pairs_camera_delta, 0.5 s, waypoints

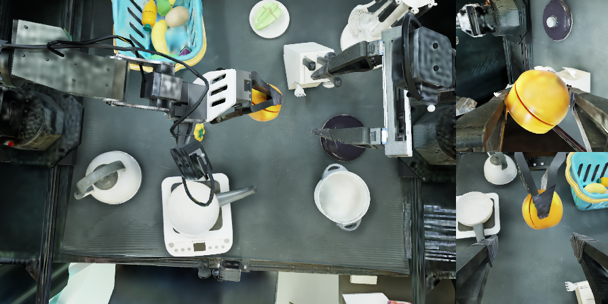R 127 -66 403, -84 3 54, 3 -99 11, 70. L 54 -76 458, 82 7 56, -57 6 82, 57. Camera 706, 0 -10 -99

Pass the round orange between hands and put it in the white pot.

R: position x=+0 y=+0 z=+0 rotation rx=+0.1 ry=+0.0 rz=+0.1 grip=+1 | L: position x=+3 y=+11 z=-9 rotation rx=-0.3 ry=+1.2 rz=+1.0 grip=-11
